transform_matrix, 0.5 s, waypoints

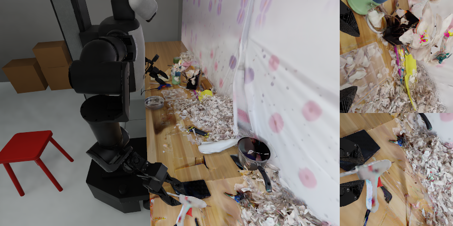R 200 -595 77, 67 -26 -69, -57 -78 -25, 32. L 266 337 94, 78 -22 -58, -28 -96 -2, 92. Camera 115 -909 742, 10 79 -61, 99 -13 0
right matrix: 0.475 -0.571 0.670 0.200 -0.566 -0.781 -0.264 -0.595 0.674 -0.254 -0.694 0.077; gripper: 0.032
left matrix: 0.555 -0.277 0.784 0.266 -0.175 -0.961 -0.216 0.337 0.813 -0.017 -0.582 0.094; gripper: 0.092

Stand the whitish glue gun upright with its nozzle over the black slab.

right matrix: 0.531 -0.602 0.597 0.197 -0.783 -0.617 0.075 -0.572 0.323 -0.507 -0.799 0.105; gripper: 0.000
